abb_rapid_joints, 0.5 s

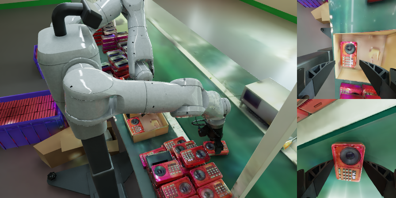R joints -12 -80 -50 -42 -6 -28 43, 536 -199 22, 9 -18 -98, 33 93 -14, 73. L joints -19 -76 55 -120 84 -37 -1, 210 74 108, -15 0 -99, 99 0 -15, 78. Camera -1 -632 878, 28 69 -67, 93 -37 0
T_ROB_R: MoveAbsJ [-12.2,-79.8,-49.5,-41.7,-6.4,-28.1,43.0], vmax, fine, tool0;
T_ROB_R: g_MoveTo 72.9;
T_ROB_L: MoveAbsJ [-19.4,-76.4,54.9,-120.5,84.1,-36.9,-1.0], vmax, fine, tool0;
T_ROB_L: g_MoveTo 77.8;

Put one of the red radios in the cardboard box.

T_ROB_R: MoveAbsJ [-8.6,-78.1,-49.4,-46.6,-5.7,-27.1,44.4], vmax, fine, tool0;
T_ROB_R: g_MoveTo 31.8;
T_ROB_L: MoveAbsJ [-19.7,-73.1,56.3,-121.1,79.5,-37.0,-5.3], vmax, fine, tool0;
T_ROB_L: g_MoveTo 89.8;
